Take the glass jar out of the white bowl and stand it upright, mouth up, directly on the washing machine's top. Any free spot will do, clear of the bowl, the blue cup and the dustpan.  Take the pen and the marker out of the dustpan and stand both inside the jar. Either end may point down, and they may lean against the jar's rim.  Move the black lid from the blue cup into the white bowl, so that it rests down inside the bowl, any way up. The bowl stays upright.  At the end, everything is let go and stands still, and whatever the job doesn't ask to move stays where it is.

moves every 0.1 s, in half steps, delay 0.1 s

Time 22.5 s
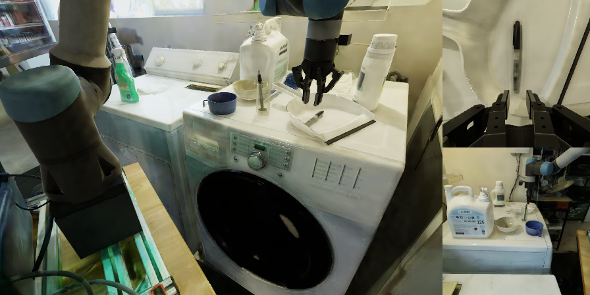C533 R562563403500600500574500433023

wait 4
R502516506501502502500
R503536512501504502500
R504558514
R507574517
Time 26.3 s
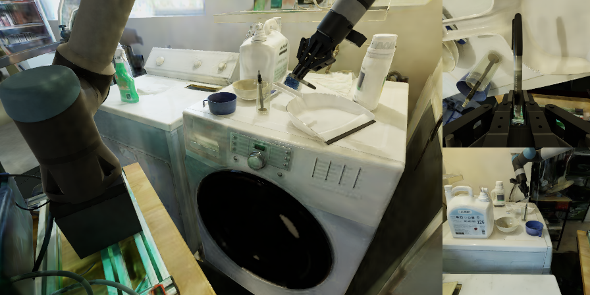C533 R552546416440580503531526409010

R451390557484562598490
R453390556484562598490
R454390557484562598490
R457394558484562598490
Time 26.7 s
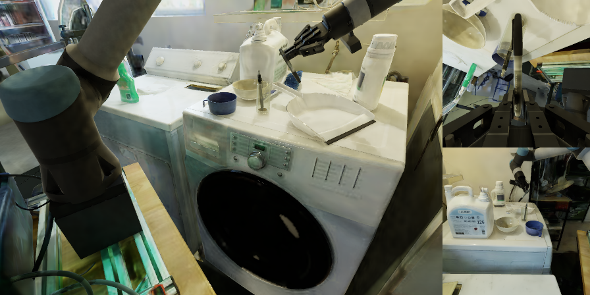C533 R544534423416551518495525403010

R457396558484562598490
R458438555485554585490
R457480551487546574490
R465516538490532550490
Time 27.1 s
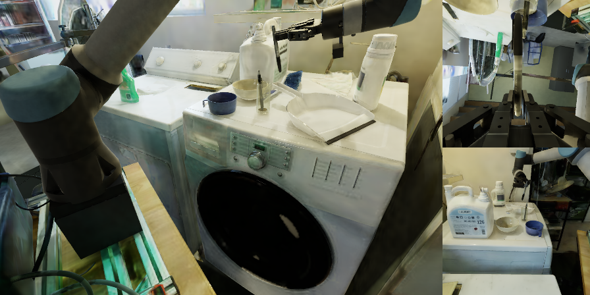C533 R538522430409517538464511407010

R472540526492520532490
R481538515497512517490
R490528507498506508490
R494518502
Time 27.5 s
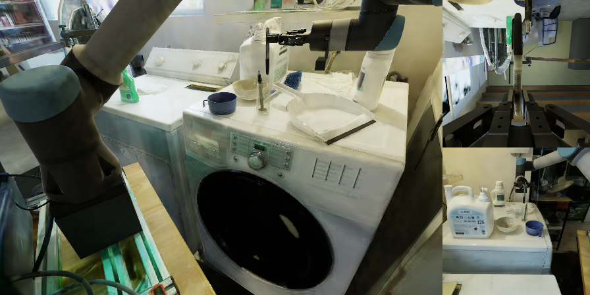C533 R534525434412504547453501412010

R497508499
R499504498
hold
hold
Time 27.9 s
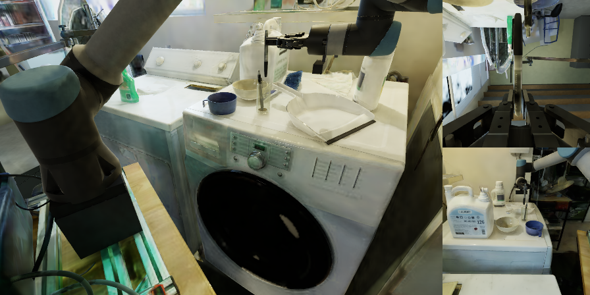C533 R534527435412503547453500412010

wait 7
R502512499
R502522499
R502546499
R502566499
R502582499
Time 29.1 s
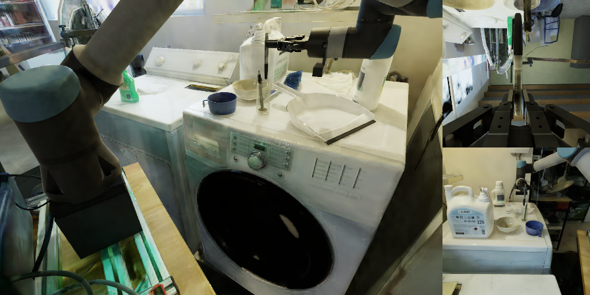C533 R534529434412503548452500412010

R502592499
R502598499
R502600499
R501594497
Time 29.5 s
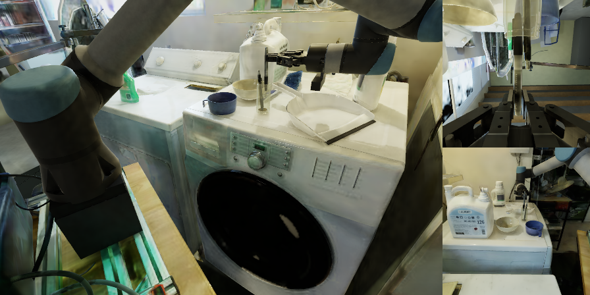C533 R535539434412503548452500412010

R501590497
R501572497
R499556498
R499536498
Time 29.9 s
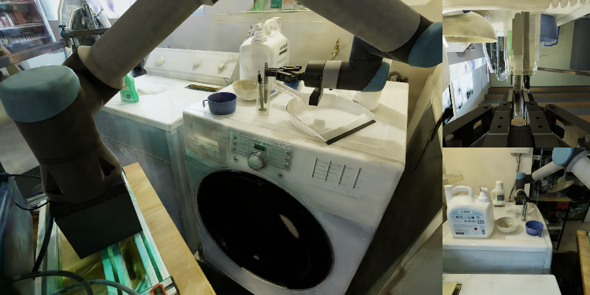C533 R535550434412503548452500412010

R499522498
R499512498
R500506500
R500504500500500500514
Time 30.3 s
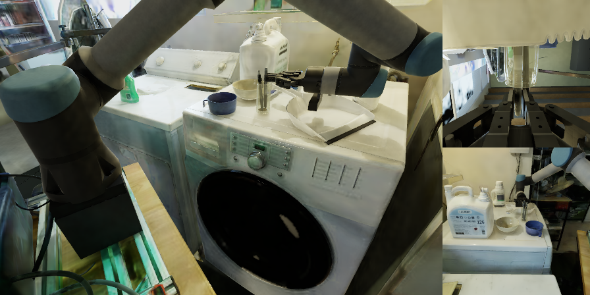C533 R535553434412503548452500412010

R500502500500500500514
R500500500500500500514
R500498500500500500514
R500498500500500500505
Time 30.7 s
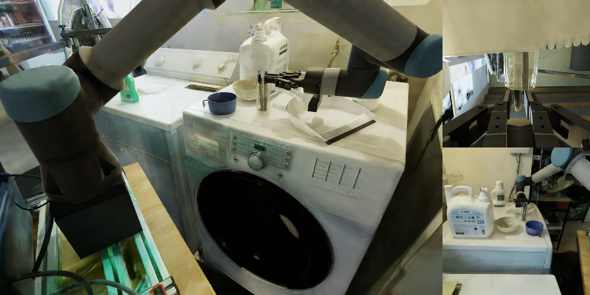C533 R535554434412503548452500412021

hold
hold
hold
hold
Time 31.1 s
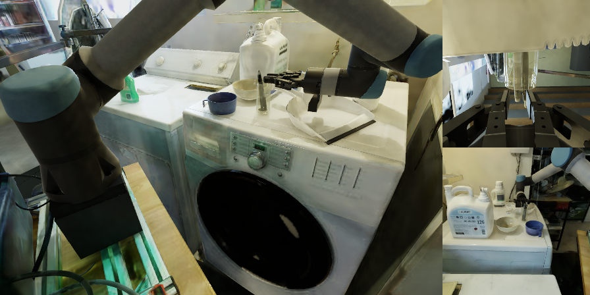C533 R535554434412503548452500412024

hold
R513480494
R526460485
R537430480496504498491
R544404475492506496491
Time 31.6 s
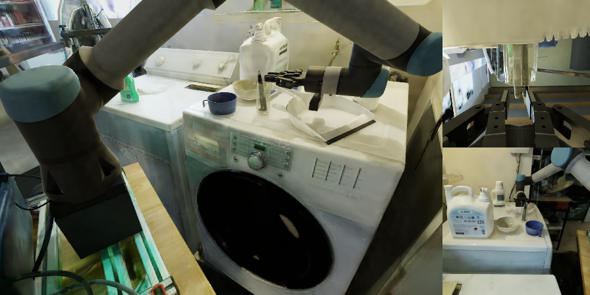C533 R536552433412502548452500412024

R496396498471520486491
R447392521452532479490
R411414540435544471500
R389436550424554466500
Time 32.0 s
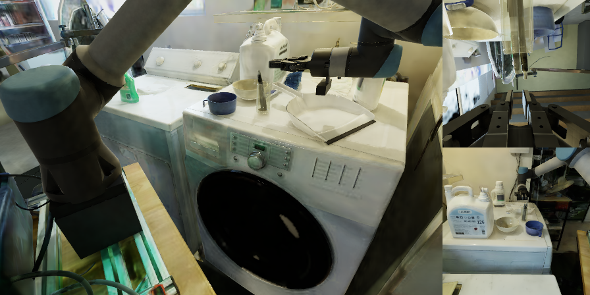C533 R536541433416511552447493416015

R391466549419558465500
R397488548417560462500
R408506543417560462500
R418518539417562462500
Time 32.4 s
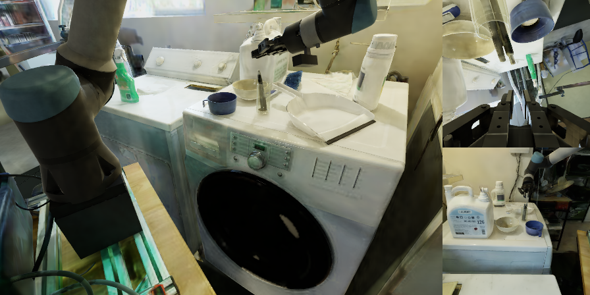C533 R524536438432542560428476435013

R427528535418562461500
R432534531418562461500
R438540530417562459500
R443544526417562459500
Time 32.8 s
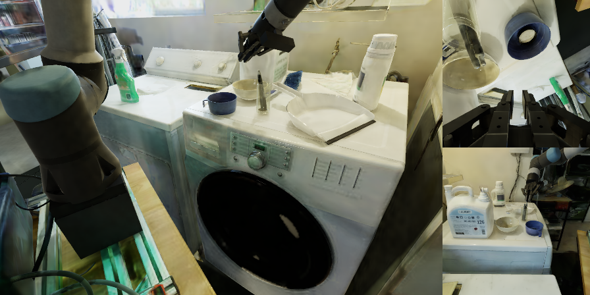C533 R514540442455572553411471465013

R445546525417562459500
R446548524417562459500
R448552523417562459500
R447556521417560459500
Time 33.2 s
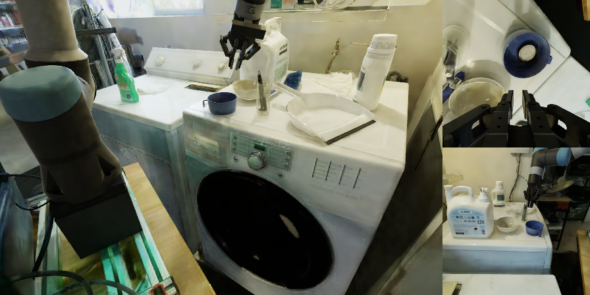C533 R507547445479593531402479498013

R459562518434548467500
R468568514453534474500
R483552511472520483500
R491534508486512490500
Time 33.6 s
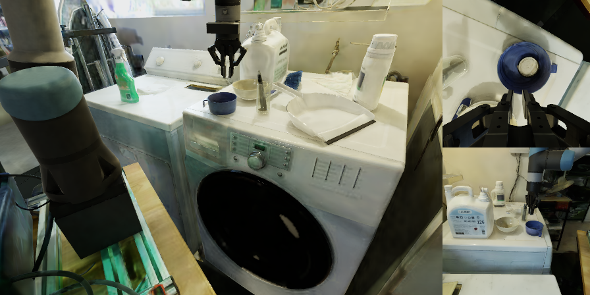C533 R502554447496600505403495522013

R494520506494506494500
R495510503
R497506502
R497504502
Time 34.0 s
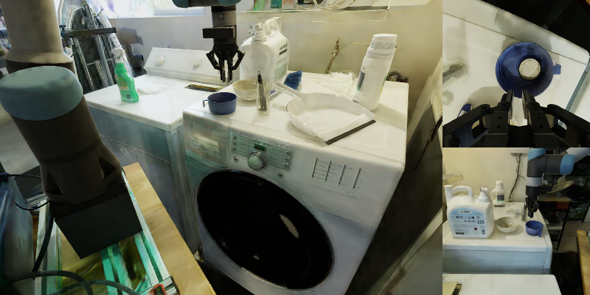C533 R501557447500600500403500526013

hold
hold
hold
hold
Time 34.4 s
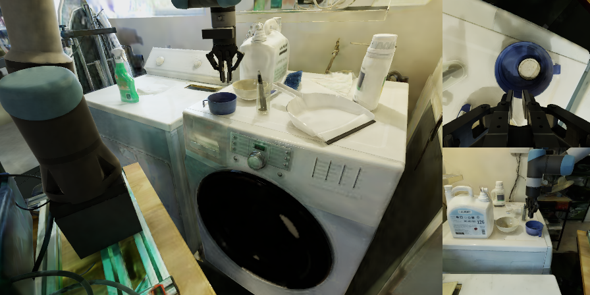C533 R501558448500600500403500526013

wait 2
R498522489500496500500
R491544480500494500500
R487574470500490500500
R486596461500490500500
R489606469500492500500
R493610476
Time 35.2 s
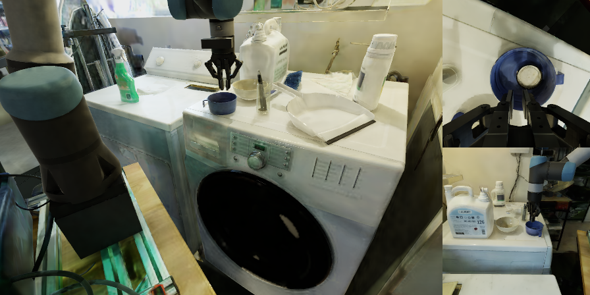C533 R499565445500600500403500523013

R497590485
R499568491
R501542494
R502524496
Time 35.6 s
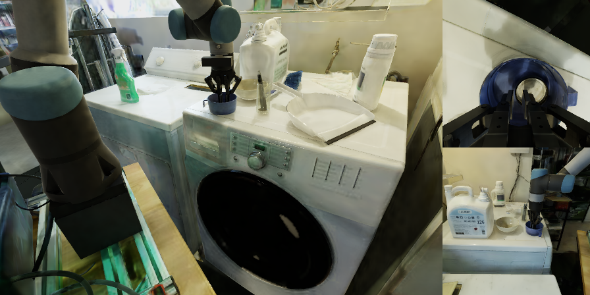C533 R499577443500600500402500521013

R502512496
R502506496
R503502498
hold
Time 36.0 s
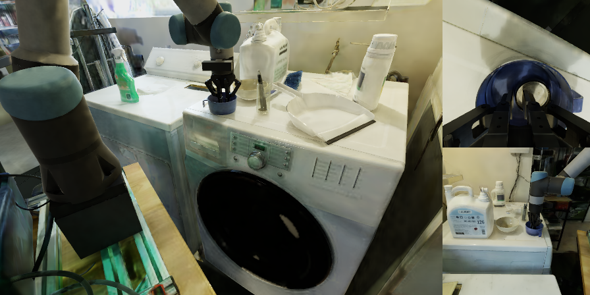C533 R499579442500600500402500521013

R502498499500500500487
R500498500500500500487
R500498500500500500487
hold
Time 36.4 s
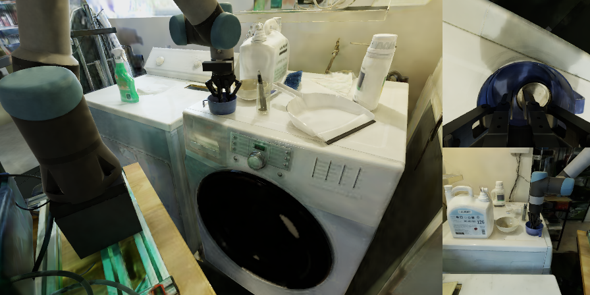C533 R499579442500600500402500521009

hold
hold
R498472501
R498446501
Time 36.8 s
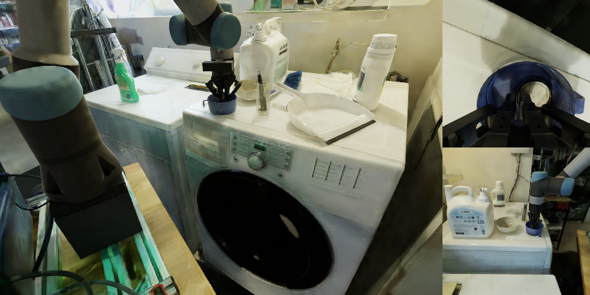C533 R499579442500600500402500521004

R501410502
R502382503
R530384530
R557394556
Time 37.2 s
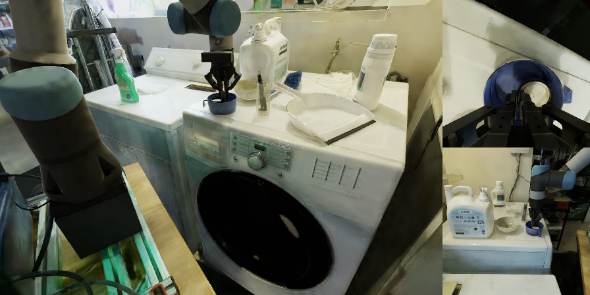C533 R499571442499600500402499521004

R594424589
R618452614
R636476630
R645492641
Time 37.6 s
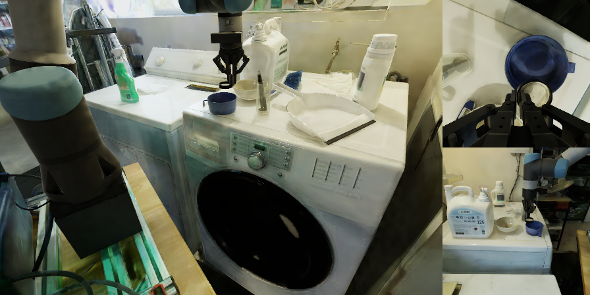C533 R508561451500600500402500521004

R634520631
R621542619
R584572586
R554592555
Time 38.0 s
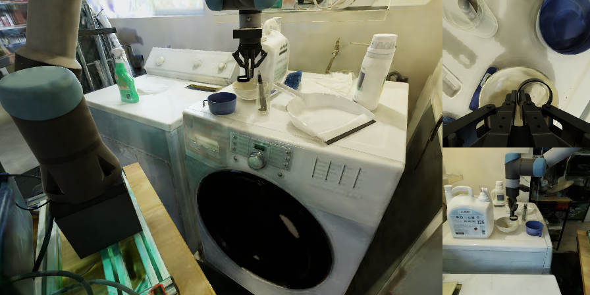C533 R525562466500600500402500521004

R528596531
R514592517
R505572511
R503554508
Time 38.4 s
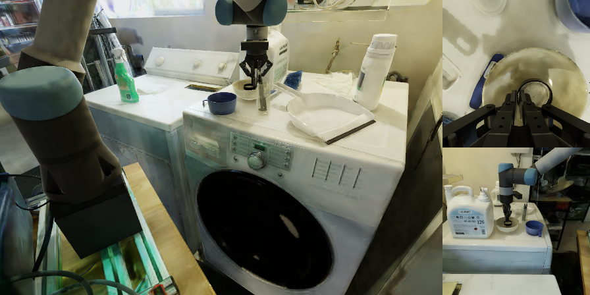C533 R530572471500600500402500521004

R499536506
R498524504
R498516504
R495512503
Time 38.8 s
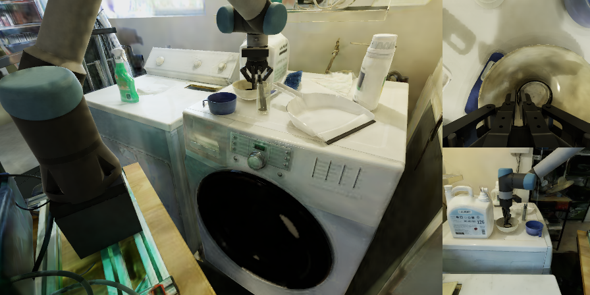C533 R530577471500600500402500521004

R497508502
R497504502
hold
hold
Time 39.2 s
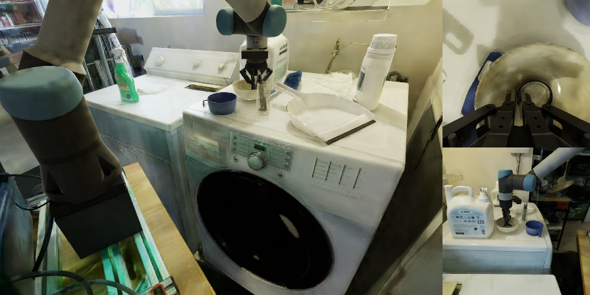C533 R530578471500600500402500521004

hold
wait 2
R502498499500500500516
R502498499500500500516
R502498499500500500516
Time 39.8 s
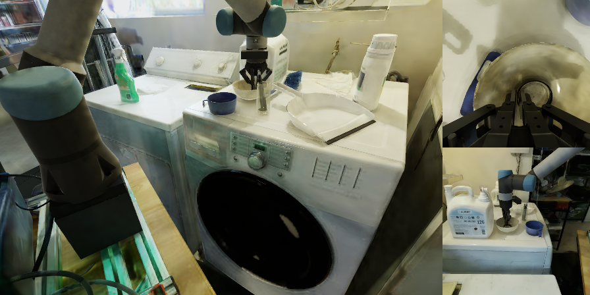C533 R530578471500600500402500521004

R502498499500500500516
R500472500
R502448499
R502412499500500500540
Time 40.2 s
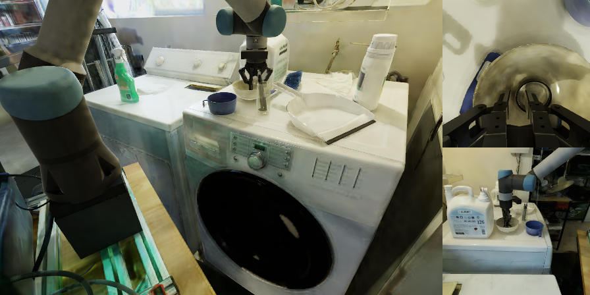C533 R529578471500600500402500521020

R502384499500500500540
R493354490502500499540
R488334482502500499540
R483340478501500497540
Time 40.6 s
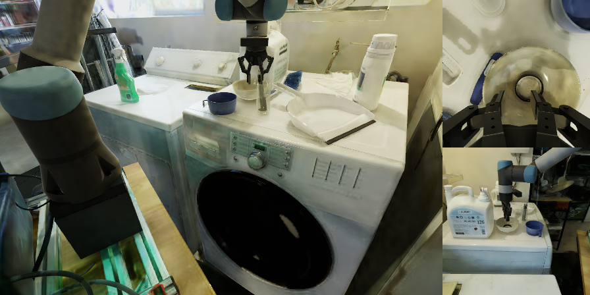C533 R529566471499600500402499521041

R483354478501500497537
R488394482501500497525
R494430487502500499524
R498458494502500499510
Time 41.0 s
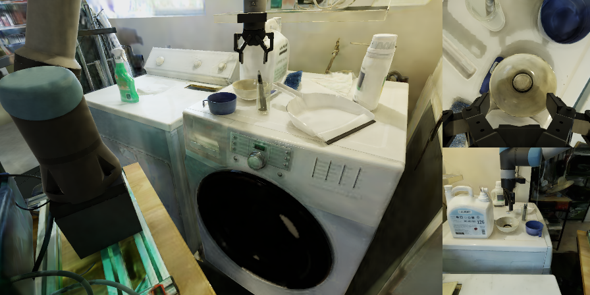C533 R526549468499600499402500521079

R502476496
R504484499
R504488499
R504492502
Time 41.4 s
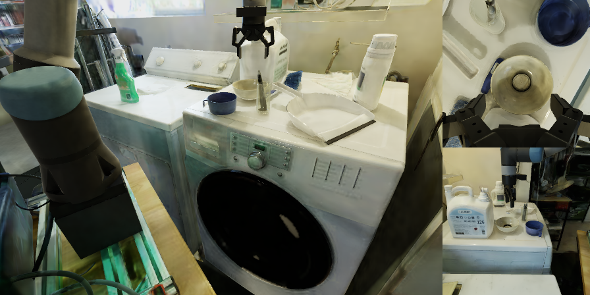C533 R526546467499600500402500521085

R503494501
hold
hold
hold
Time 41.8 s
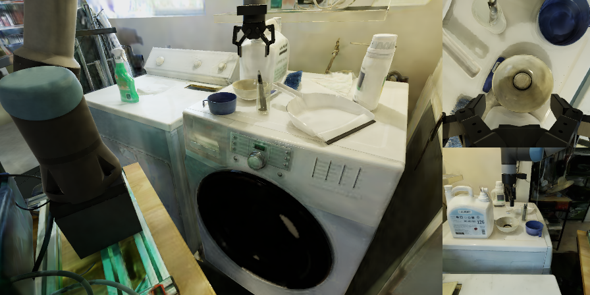C533 R526545467500600500402500521085

hold
hold
hold
hold
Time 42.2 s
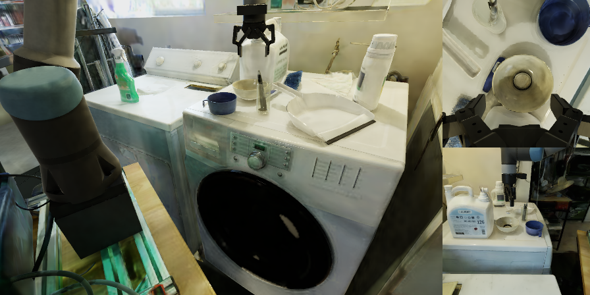C533 R527545467500600500402500521085

hold
hold
hold
hold
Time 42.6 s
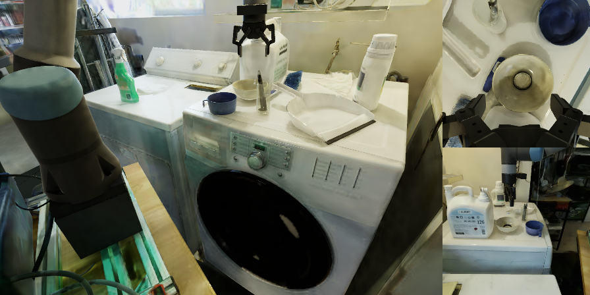C533 R527545468500600500402500521085

hold
hold
hold
hold
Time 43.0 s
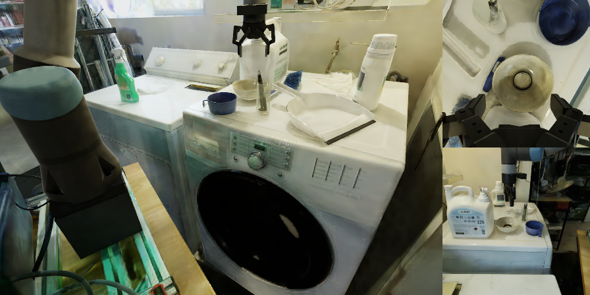C533 R527545468500600500402500521085

done
